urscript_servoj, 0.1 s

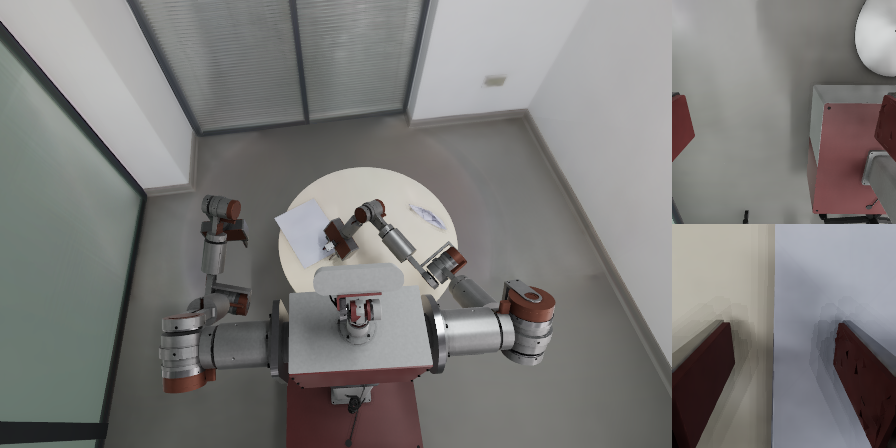R joints 143 -100 -127 -47 47 84 -86, 466 60 26, -6 44 -89, 87 46 17, 46. L joints -115 -87 103 -109 -11 131 -19, 469 430 142, 1 0 -100, 1 -100 0, 84. Camera -176 41 1375, 50 -1 -87, -6 -100 -2
servoj([2.4970, -1.7490, -2.2228, -0.8165, 0.8279, 1.4669, -1.4959]) # right
rq_move(116) # right
servoj([-1.9988, -1.5196, 1.8058, -1.8993, -0.1881, 2.2869, -0.3276]) # left
rq_move(0) # left

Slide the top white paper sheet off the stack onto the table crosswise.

servoj([2.4899, -1.7452, -2.2232, -0.8218, 0.8286, 1.4591, -1.4987]) # right
rq_move(119) # right
